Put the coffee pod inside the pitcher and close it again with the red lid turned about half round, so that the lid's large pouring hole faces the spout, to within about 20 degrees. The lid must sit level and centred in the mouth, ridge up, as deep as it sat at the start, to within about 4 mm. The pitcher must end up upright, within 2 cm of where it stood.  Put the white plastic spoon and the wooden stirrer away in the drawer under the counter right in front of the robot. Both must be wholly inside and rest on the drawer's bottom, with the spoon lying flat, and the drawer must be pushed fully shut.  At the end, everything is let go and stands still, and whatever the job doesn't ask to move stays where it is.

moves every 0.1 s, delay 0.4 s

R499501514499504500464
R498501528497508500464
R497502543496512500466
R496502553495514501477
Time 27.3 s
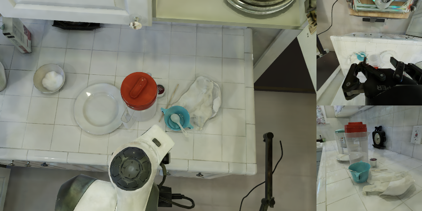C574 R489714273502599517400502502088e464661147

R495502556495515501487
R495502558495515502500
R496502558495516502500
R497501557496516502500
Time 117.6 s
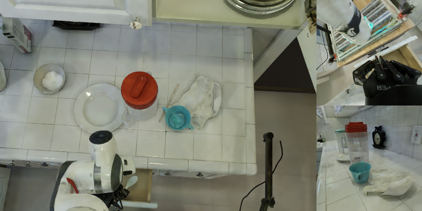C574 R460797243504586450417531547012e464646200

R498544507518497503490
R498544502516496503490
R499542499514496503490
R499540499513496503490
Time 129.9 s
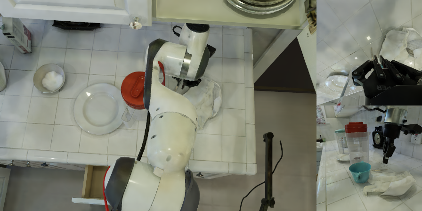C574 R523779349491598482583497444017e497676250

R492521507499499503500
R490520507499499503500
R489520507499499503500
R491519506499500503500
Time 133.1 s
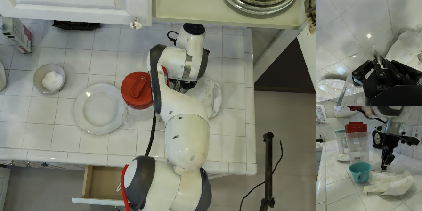C574 R520789349489597478586498449017e506685252

R497508508503501503500
R498507507502502503500
R499506506502502503500
R499505506502501502500
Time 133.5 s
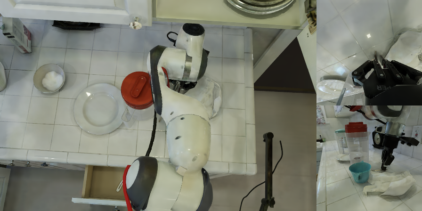C574 R520790349490597478586498450017e507685251

R500503507
R500502506
R500502506
R500502505
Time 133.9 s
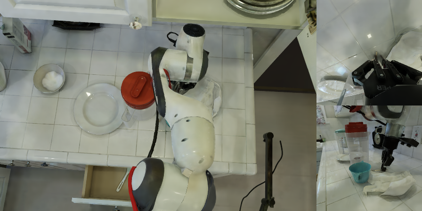C574 R519791349488597479586500449017e509687251

R500502504
R500502502
hold
hold
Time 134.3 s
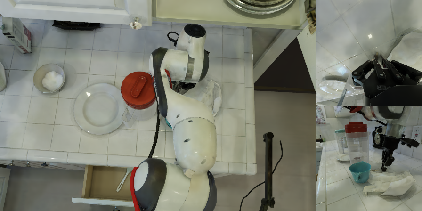C574 R519791350487597480586501449017e510688251

hold
hold
hold
hold
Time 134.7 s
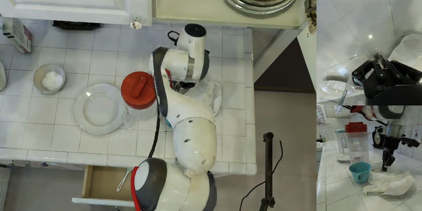C574 R519791351487597481586501449017e510688251

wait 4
R500502500500500500482
R500502500500500500482
R500502499500500500484
R502501498499500500495
R502501498
R502501498
R502501498
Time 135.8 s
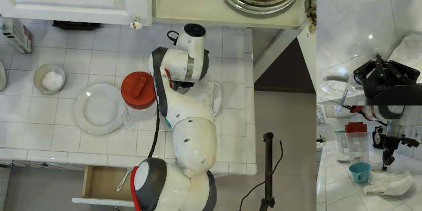C574 R519791351487597481586501449004e510688251

R502501498
R502501498
R502501498
R502501498
R502501498
R502501498
R502501498
R502501498
R502501498
R502501498
R502501498
R502501498
R502501498
R502501498
R502501498
R502501498
R502501498
R506495503501500499496
R510489508502500498496
R515482516505500496496
R518474524507500495496
R520469529509503495496e502500498
R520467531510505495496e503501498
R520468530511511497496
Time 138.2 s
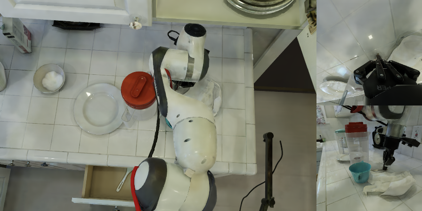C574 R521791353488598482586501449004e510688251

R520470528511517500496
R521473523511521501496
R520474520511524502496
R514477514510525502496
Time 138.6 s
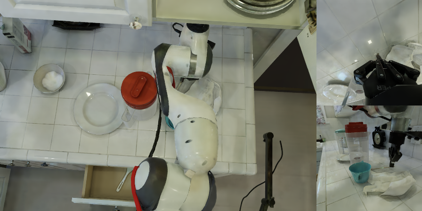C574 R527785361494599491584500445004e511689251

R509478509509526502496
R502479502508527502496
R498480495507527502496
R494481484506527501496
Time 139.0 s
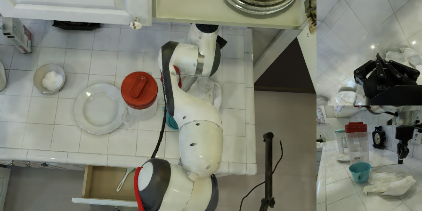C574 R534781367495600502572505430004e512689250

R492481475504527500496
R490482466502528499496
R490483460501528498496
R489483455501529498496
